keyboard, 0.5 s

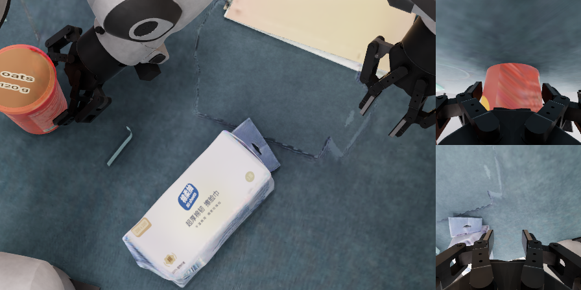R 221 742 256, -29 88 -38, 75 -4 -66, 40. L -262 870 331, -75 57 -34, 41 0 -91, 82. Camera 903, 0 96 28, 100 0 0

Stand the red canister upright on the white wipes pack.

L> r33 q1 x40
